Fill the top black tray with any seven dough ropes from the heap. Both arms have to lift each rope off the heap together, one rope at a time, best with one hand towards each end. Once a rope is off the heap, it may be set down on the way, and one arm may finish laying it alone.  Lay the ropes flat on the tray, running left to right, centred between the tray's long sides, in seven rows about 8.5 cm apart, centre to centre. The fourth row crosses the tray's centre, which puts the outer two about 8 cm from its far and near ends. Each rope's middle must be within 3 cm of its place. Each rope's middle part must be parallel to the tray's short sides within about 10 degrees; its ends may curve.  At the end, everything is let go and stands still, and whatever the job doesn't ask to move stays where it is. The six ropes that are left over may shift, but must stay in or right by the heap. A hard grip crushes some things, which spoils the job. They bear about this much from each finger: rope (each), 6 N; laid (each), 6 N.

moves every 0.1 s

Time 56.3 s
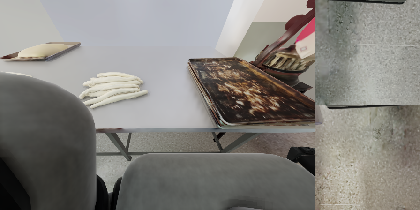C546 R607593253479597488504513599089e581494196 L427593252520597488505486401089e454493197

R501477500e502476500 L500477501e499476499
R502478500e503477499 L500478500e498477499
R500478499e503475499 L501478499e497475498
R500477499e502475500 L500477501e498476499
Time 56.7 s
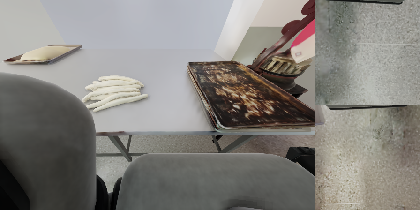C546 R606593253479597489503512599089e581495196 L427594252520597488505486401089e454494197

R502477500e501476500 L500477501e499477499
R502486499e502484499 L500485500e498484499
R500493499e503489499 L501492499e497490499
R500498499e503495499 L501497500e497495499
